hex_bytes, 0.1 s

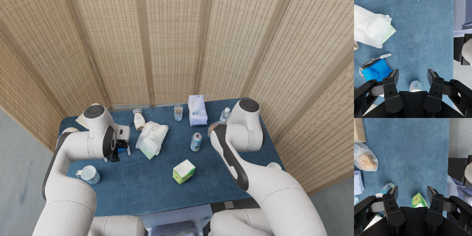R 251 872 453, -1 100 5, 6 5 -100, 55. L -264 880 412, 2 100 1, 4 1 -100, 55. Camera 1185, 1 82 57, 100 -1 0

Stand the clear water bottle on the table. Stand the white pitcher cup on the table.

86B6A78618008008005A56C67EF8E67E57FA8669A9
